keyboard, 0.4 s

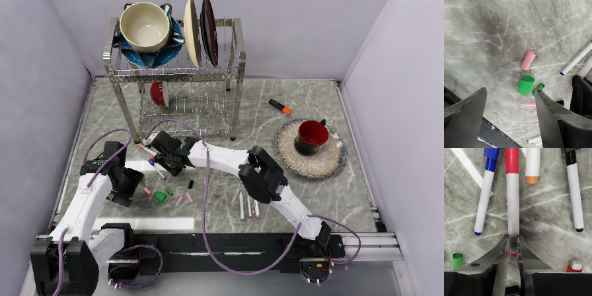R -166 938 449, -43 86 28, 53 -1 85, 12. L -268 880 333, -7 98 18, 34 -15 93, 61. Camera 956, 2 87 50, 100 -2 0

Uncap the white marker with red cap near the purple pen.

R> d26 r31 s21 k10 q2 j6 x12 L> d27 r14 w20 i4 e5 l7 x1
